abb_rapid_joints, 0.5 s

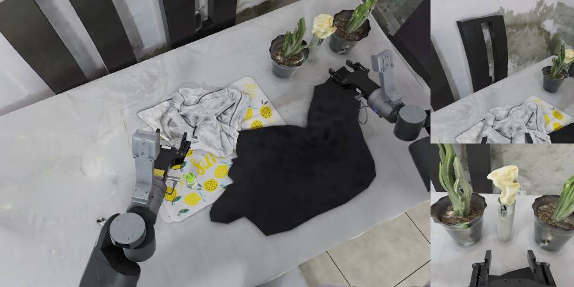R joints -7 48 8 -80 42 12 16, 537 -497 98, 93 5 -37, 5 -100 0, 54. L joints -24 39 34 -122 -58 47 19, 493 43 236, 74 -52 -42, -58 -82 0, 57. Camera 194 68 973, 31 -14 -94, -42 -91 0
T_ROB_R: MoveAbsJ [-7.0,48.0,8.2,-79.5,42.2,12.4,15.6], vmax, fine, tool0;
T_ROB_R: g_MoveTo 53.6;
T_ROB_L: MoveAbsJ [-24.2,38.5,34.3,-122.2,-58.2,46.7,18.9], vmax, fine, tool0;
T_ROB_L: g_MoveTo 56.6;

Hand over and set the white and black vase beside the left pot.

Stop;
